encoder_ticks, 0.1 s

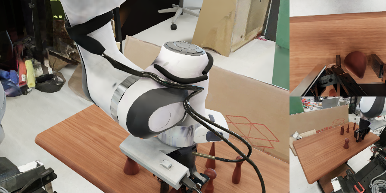R joints -11 30 0 -133 -1 163 -10, 501 -93 10, 0 0 -100, -1 100 0, 54. Camera 74 -412 580, 62 59 -52, 69 -72 0
1926,2387,2045,536,2037,3907,1929,54

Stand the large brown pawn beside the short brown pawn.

1928,2379,2044,533,2038,3903,1931,53
